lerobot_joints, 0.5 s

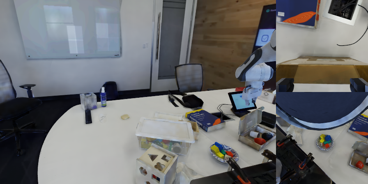R joints -31 50 -5 -84 -2 128 -5, 555 -416 241, -14 -2 -99, 28 -96 -2, 77. Camera -147 603 660, 89 -28 -35, -29 -96 2
{"j1.pos": -31.4, "j2.pos": 49.8, "j3.pos": -5.4, "j4.pos": -84.4, "j5.pos": -1.6, "j6.pos": 128.0, "j7.pos": -5.2, "grip.pos": 99}

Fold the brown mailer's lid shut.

{"j1.pos": -28.0, "j2.pos": 74.8, "j3.pos": -7.5, "j4.pos": -48.7, "j5.pos": -3.8, "j6.pos": 112.8, "j7.pos": 0.8, "grip.pos": 100}
